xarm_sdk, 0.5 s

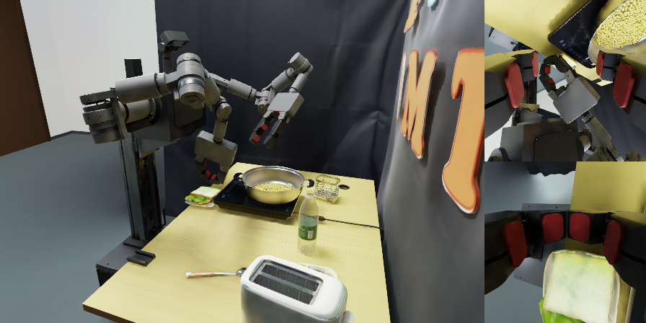R 121 95 47, -35 36 -86, 94 13 -33, 1. L 345 229 231, -37 -57 -73, 74 -66 15, 106. Camera 750 -1147 652, -32 88 -34, 94 34 0
right.set_servo_cartesian([121.2, 94.5, 47.5, -159.0, -22.7, 89.4])
right.set_gripper_position(12)
left.set_servo_cartesian([345.3, 228.8, 231.0, 168.6, 41.6, 40.6])
left.set_gripper_position(850)

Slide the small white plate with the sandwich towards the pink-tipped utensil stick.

right.set_servo_cartesian([120.6, 91.9, 24.8, -159.4, -22.8, 89.5])
right.set_gripper_position(0)
left.set_servo_cartesian([345.7, 231.1, 230.7, 168.4, 41.5, 40.3])
